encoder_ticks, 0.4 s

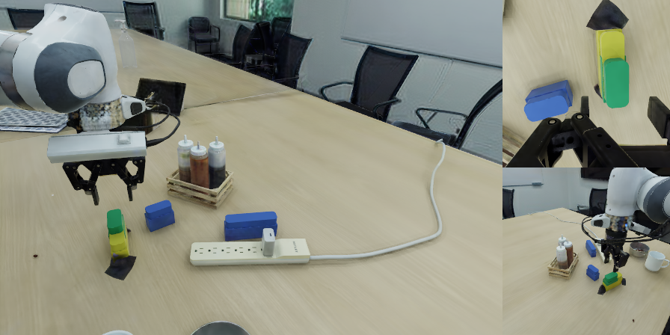R joints -6 25 31 -122 -18 141 -28, 514 245 127, -3 1 -100, -90 44 4, 60. Camera 371 -262 502, 63 57 -53, 70 -71 6
1976,2332,2405,664,1845,3654,1727,60

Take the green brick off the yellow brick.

1976,2323,2406,635,1816,3686,1703,60
